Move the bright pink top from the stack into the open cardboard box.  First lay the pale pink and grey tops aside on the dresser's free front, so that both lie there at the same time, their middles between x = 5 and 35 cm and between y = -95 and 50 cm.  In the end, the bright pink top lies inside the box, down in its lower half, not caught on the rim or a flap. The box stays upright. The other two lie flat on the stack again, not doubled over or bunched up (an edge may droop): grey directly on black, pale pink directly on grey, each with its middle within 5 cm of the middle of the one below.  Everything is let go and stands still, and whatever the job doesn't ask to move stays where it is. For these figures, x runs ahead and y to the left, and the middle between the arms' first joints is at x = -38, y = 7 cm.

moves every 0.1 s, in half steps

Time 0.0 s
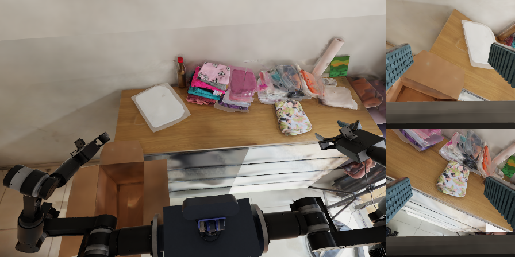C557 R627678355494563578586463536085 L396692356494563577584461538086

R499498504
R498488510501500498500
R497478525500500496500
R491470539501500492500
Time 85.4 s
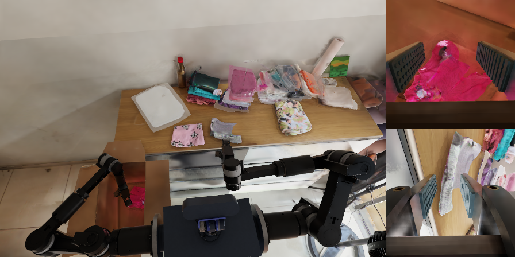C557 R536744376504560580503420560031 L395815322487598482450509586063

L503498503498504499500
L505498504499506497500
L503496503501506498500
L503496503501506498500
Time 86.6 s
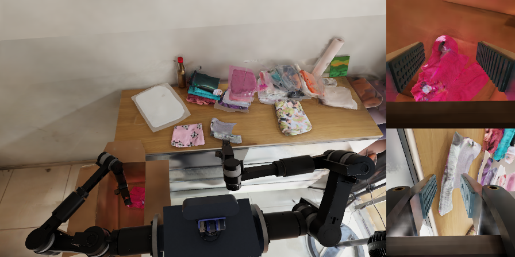C557 R536744376504560580503420560031 L397814323489598483461511591063

L502498501501504498500
L503498503501508498500
L503498503501508498500
L505498504501508498500
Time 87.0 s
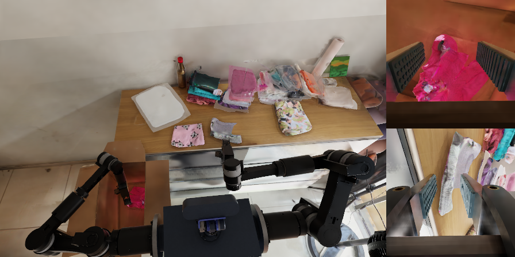C557 R536744376504560580503420560031 L397813324489598484466511593063

L505498504501508498500
L503498503501510496500
L503500503501510496500
L503500503501506498500
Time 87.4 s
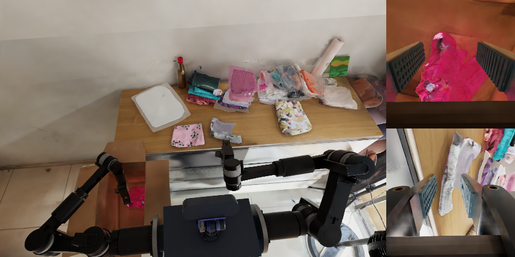C557 R536744376504560580503420560031 L398813325490598485472511595063

L503500503501506498500
L503500503501508498500
L505500504501508498500
L505500504501506498500
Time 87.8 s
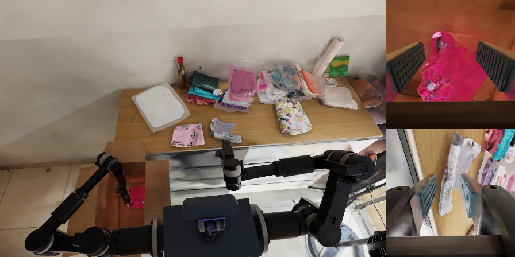C557 R536744376504560580503420560031 L398813325491599486477511597063

L502498505501506498500
L503498503501508498500
L505500504501508496500
L505500504501508496500
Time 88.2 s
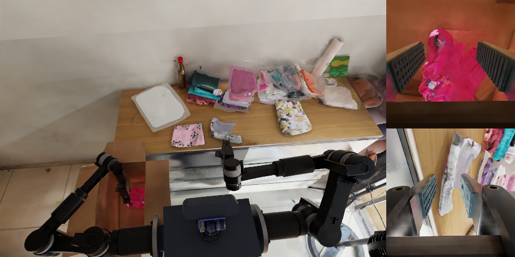C557 R536744376504560580503420560031 L399813326492599488484511598063

L503500503501506498500
L503500503501506498500
L503500503501508498500
L505500504501508498500
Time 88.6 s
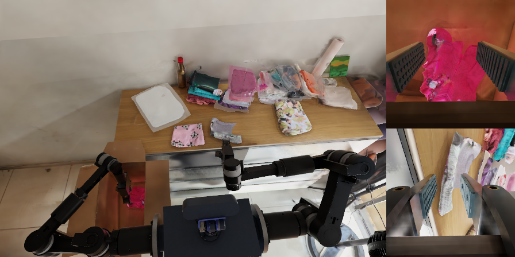C557 R536744376504560580503420560031 L400813327493599488489511599063

L505500504501508498500
L505502504501508498500
L503502503501508498500
L503500503501508496500
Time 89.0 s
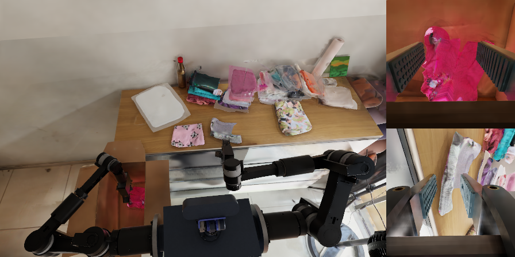C557 R536744376504560580503420560031 L401813328494599490495510599063

L503500503501508496500
hold
L503502503501504498500
L505502504501508498500
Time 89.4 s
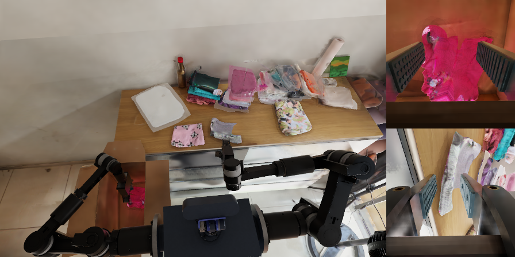C557 R536744376504560580503420560031 L401813329495599491500509600063

L504502501501508498500
L504502501501508498500
L503502503503508499500
L503502503503508497500
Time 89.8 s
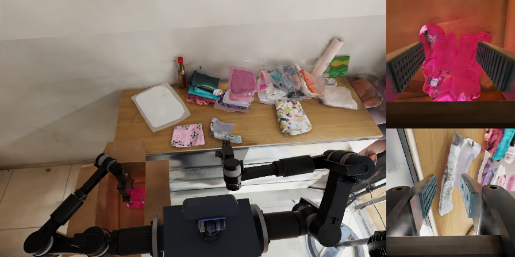C557 R536744376504560580503420560031 L402814329496600492506508599063

L503504503501508496500
L501502503
L502502501
L502504501
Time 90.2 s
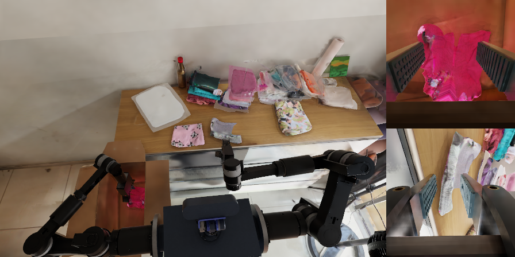C557 R536744376504560580503420560031 L402814329497600493509508599063

L502506501
L502506501
L500504500
L500504500
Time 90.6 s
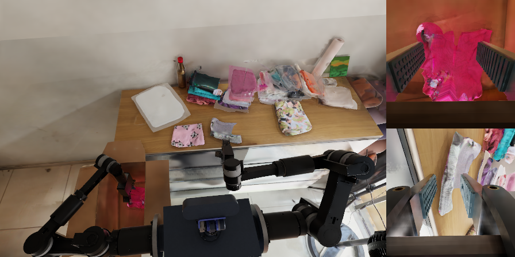C557 R536744376504560580503420560031 L403815329497600493509508599063

L502504501
L502504501
L502504501
L500506500
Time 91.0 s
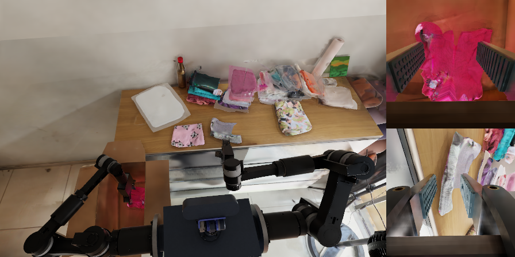C557 R536744376504560580503420560031 L403816329497600493510508599063

L500506500
L502504501
L502504501
L502506501
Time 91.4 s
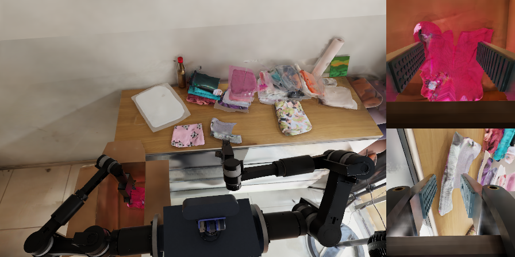C557 R536744376504560580503420560031 L403817329497600493510508599063

L500506500
L500504500500502500500
L500504500
L502504501
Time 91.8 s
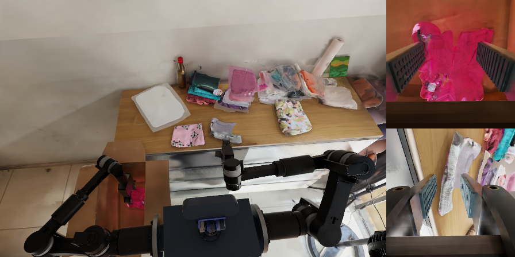C557 R536744376504560580503420560031 L403818330497600493510508599063

hold
L500504500
L500504500
L500504500
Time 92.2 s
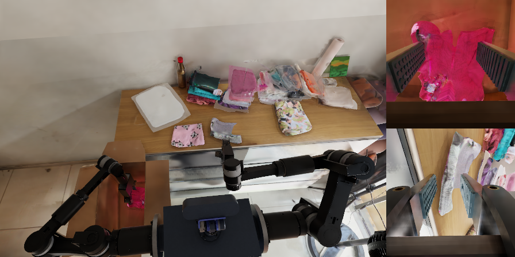C557 R536744376504560580503420560031 L403819330497600493510508599063

L500506500
L500506500
L502504501
L502504501
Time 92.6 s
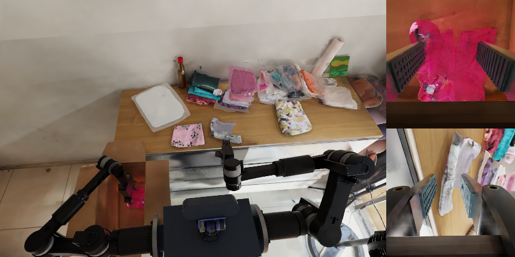C557 R536744376504560580503420560031 L403820330497600493510508599063

L500504500
L500506500
L500506500
L500504500502500501500
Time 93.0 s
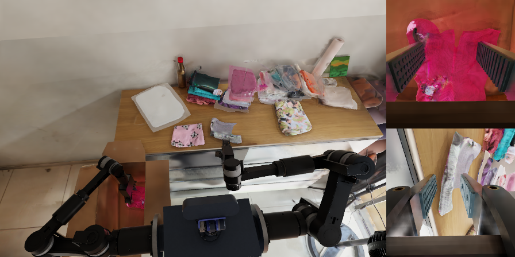C557 R536744376504560580503420560031 L403821330497600493510507599063

L502504501
L500506500
L500506500
L500504500
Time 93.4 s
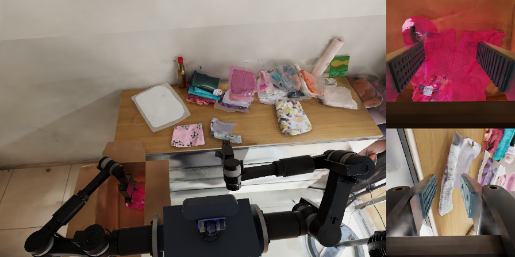C557 R536744376504560580503420560031 L403822330497600493510507599063

L500504500
L500504500
L500500500
L500500500
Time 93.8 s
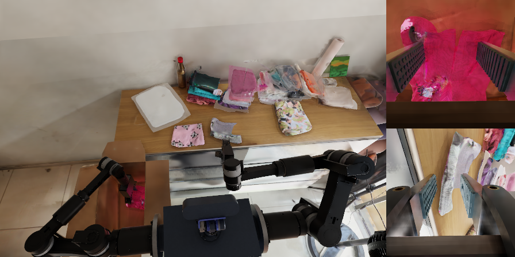C557 R536744376504560580503420560031 L403823330497600493510507599063

hold
hold
L500500500500500500460
L500500500500500500460
L500500500500500500460
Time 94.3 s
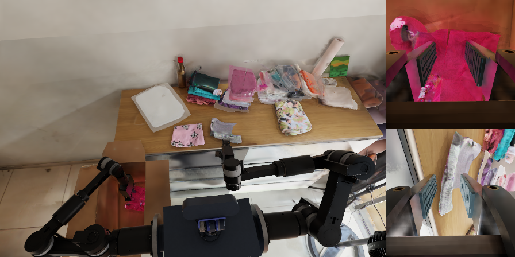C557 R536744376504560580503420560031 L402823330496600494509507599027

L500500500500500500464
L500500500500500500483
hold
hold
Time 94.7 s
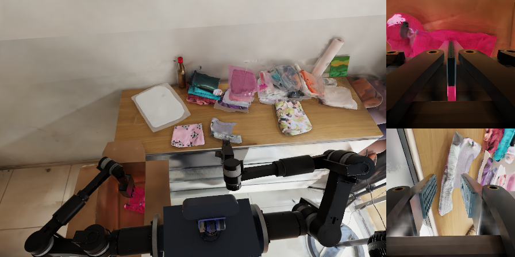C557 R536744376504560580503420560031 L402823330496600494509507599000

hold
hold
L500504500
L500506500
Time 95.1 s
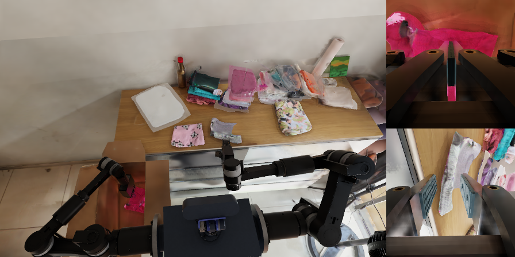C557 R536744376504560580503420560031 L403823330496600494510507599000

hold
hold
hold
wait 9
L497482492497486503540
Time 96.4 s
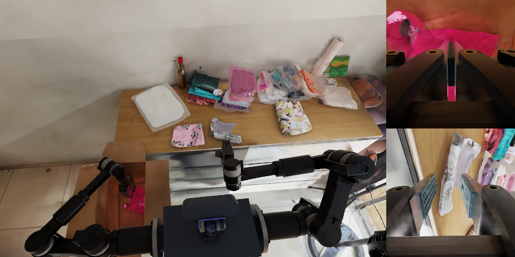C557 R536744376504560580503420560031 L403823329496600493508507599002

L493462484494474504540
L489466479493472506540
L486476475494472509540
L486486475494472510537
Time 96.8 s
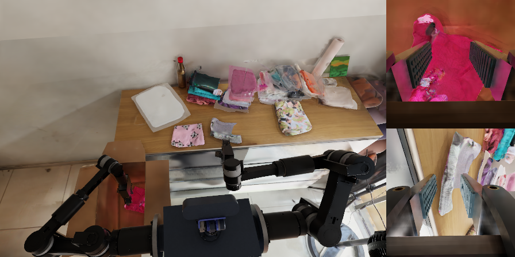C557 R536744376504560580503420560031 L400817325493599488486511598055

L488494480494474510528
L494498489498484506513
L494498489498488506500
L491498486497484507500
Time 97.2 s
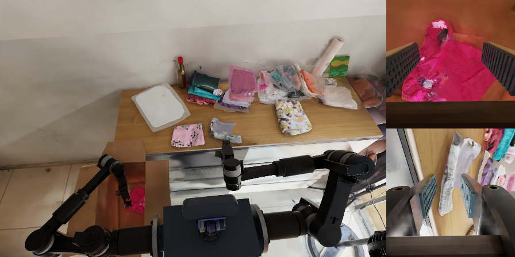C557 R536744376504560580503420560031 L399816322490598484472513595074

L492500486498484506500
L494500489498488506500
L494500489496490505500
L495500490497490503500
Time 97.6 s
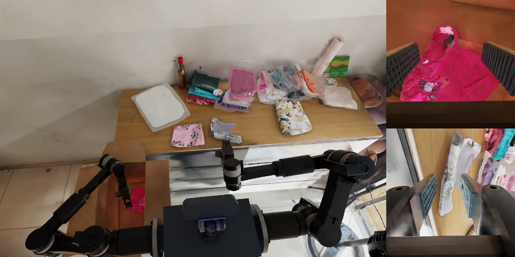C557 R536744376504560580503420560031 L397816320488597481463513592074

L495500490499490504500
L493498491499490504500
L495500491499492504500
L497500492499492504500
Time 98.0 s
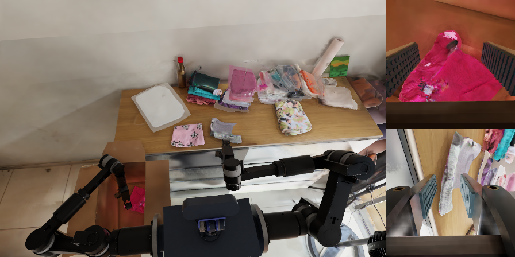C557 R536744376504560580503420560031 L396816318487597479456513589074

L498500495
L498500495497496501500
L496500494497494501500
L496500494499494502500
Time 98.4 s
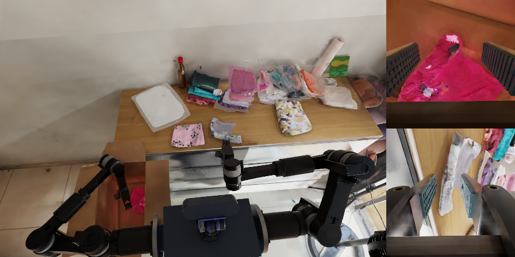C557 R536744376504560580503420560031 L396816317486597478453513587074

L497500497
L497500497499496502500
L498500495499494504500
L498500495
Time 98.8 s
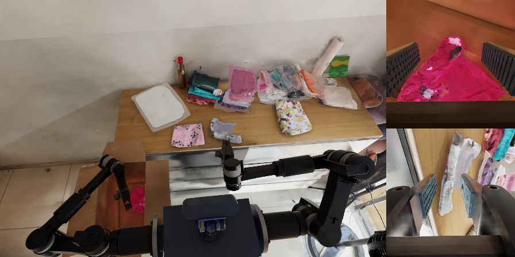C557 R536744376504560580503420560031 L395816316486596477449513585074

L498500495499496502500
L498500495
L498498495499496502500
L495498496499494502500
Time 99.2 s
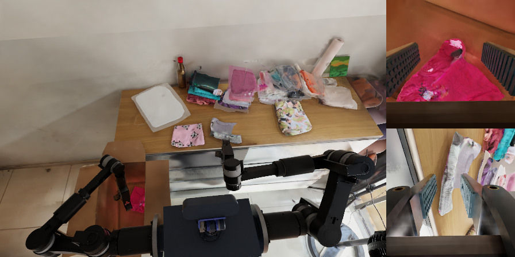C557 R536744376504560580503420560031 L395816315485596476447513584074

L497500497497494501500
L497500497
hold
hold
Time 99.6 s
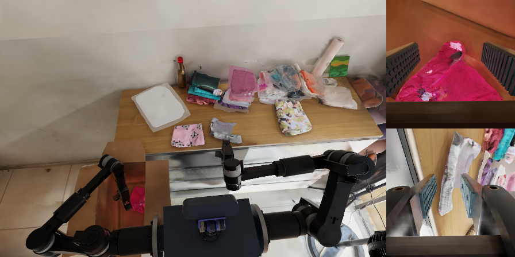C557 R536744376504560580503420560031 L394816315485596475445513582074

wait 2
L501502498500500500510
L500504500502500501510
L500506500502500501509
L501506498500500500505
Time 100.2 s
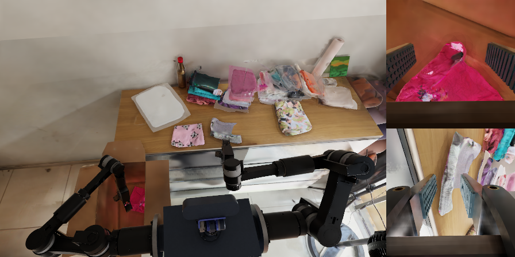C557 R536744376504560580503420560031 L394817314485596475445513582081

L501504498
L500504500
L500506500
L500506500
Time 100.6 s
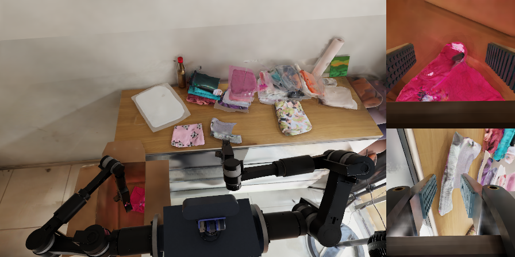C557 R536744376504560580503420560031 L394818314485596475445513582081

L500506500
L498504499502502501500
L498504499
L500506500
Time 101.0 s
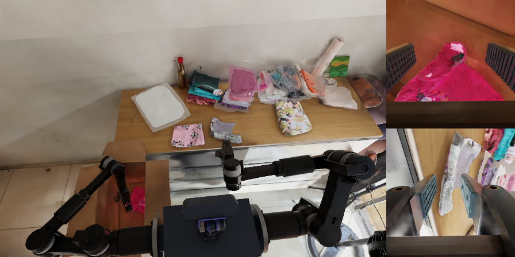C557 R536744376504560580503420560031 L394819314485596476445512583081

L500506500
L501506498
L500504500
L500504500
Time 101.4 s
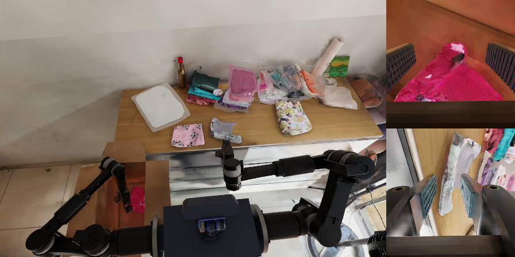C557 R536744376504560580503420560031 L394820314485596476445512583081

L500506500
L500506500
L498504499
L498504499499502502500
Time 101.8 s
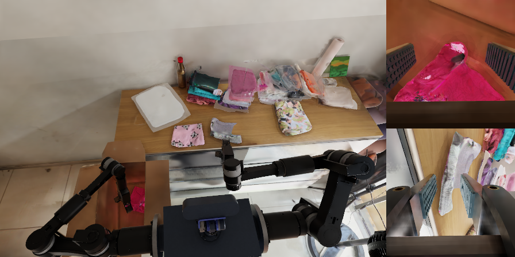C557 R536744376504560580503420560031 L394821314484596476446512583081

L500506500
L503506499
L501506498
L500506500
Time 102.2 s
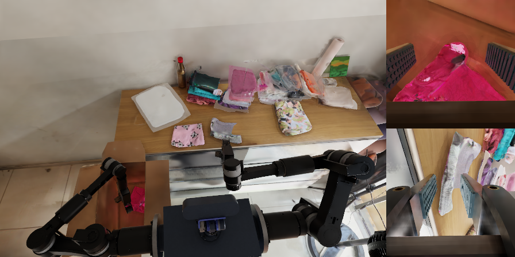C557 R536744376504560580503420560031 L394822313484596475446512583081

L500504500
L498504499
L498504499
L500504500
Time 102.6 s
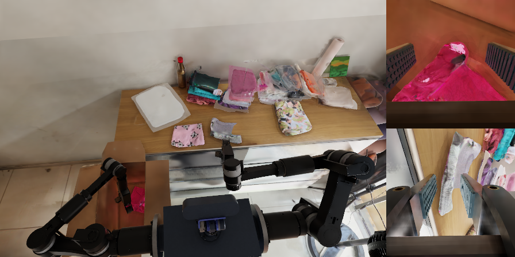C557 R536744376504560580503420560031 L394823313484596475446512583081

L500504500502502501500
L500506500
L500506500
L500506500
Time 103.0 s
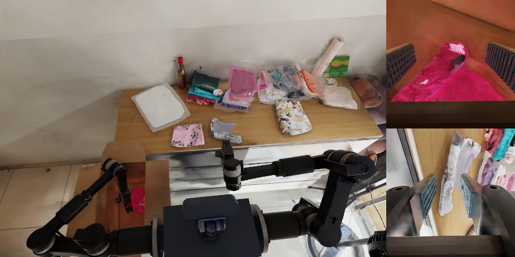C557 R536744376504560580503420560031 L394824313483596476447511584081

L500504500
L499504497
L501506498
L500506500
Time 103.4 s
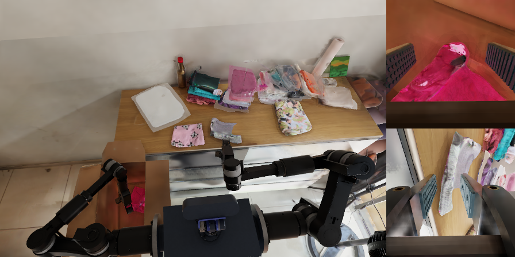C557 R536744376504560580503420560031 L394825313483596476447512584081

L500504500
L500504500
L500506500
L498506499
